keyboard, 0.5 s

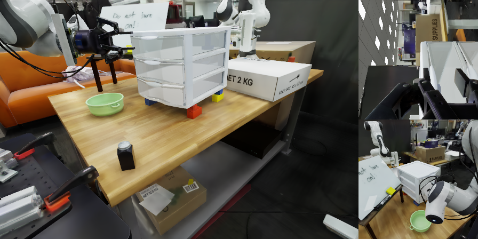R -159 31 616, 99 1 -11, -1 100 0, 38. Camera 315, -2 46 89, 100 5 0

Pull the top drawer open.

> d11 f1 w7 x1
